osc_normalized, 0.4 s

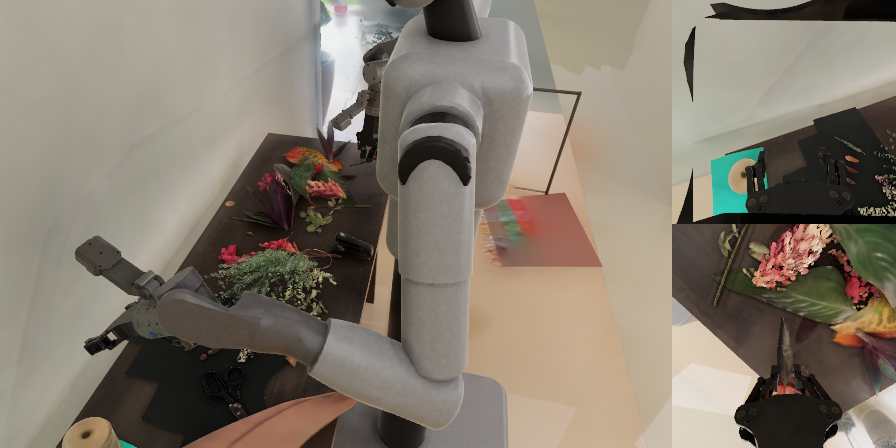R 206 -525 83, 8 11 -99, 81 -59 0, 21. L 461 322 231, 77 -22 -60, -27 -96 1, 72. Camera -2 744 848, 18 -76 -62, -97 -23 0

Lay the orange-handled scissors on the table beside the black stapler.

[-0.002, 0.373, -0.005, 0.002, -0.009, -0.063, 0.77, 0.000, 0.000, 0.000, 0.000, 0.000, 0.000, -1.00]
